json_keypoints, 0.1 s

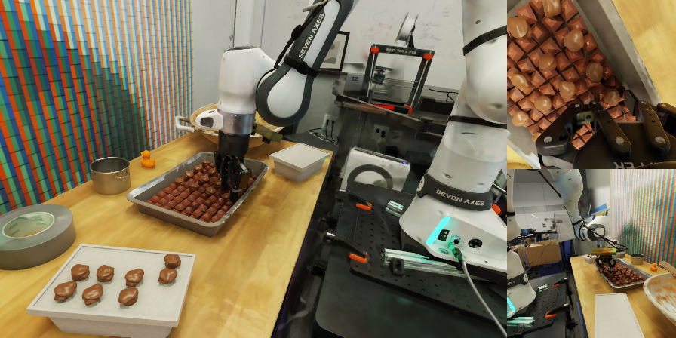R 480 110 43, 1 0 -100, -87 49 -1, 38. Camera 194 665 417, 34 -83 -44, -90 -42 11
{"arm": {"points": [479.1, 109.5, 163.0, 505.7, 95.7, 43.2, 454.9, 124.2, 42.8]}}

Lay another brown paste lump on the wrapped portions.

{"arm": {"points": [471.0, 125.5, 215.0, 496.6, 113.4, 94.8, 445.0, 139.1, 95.1]}}
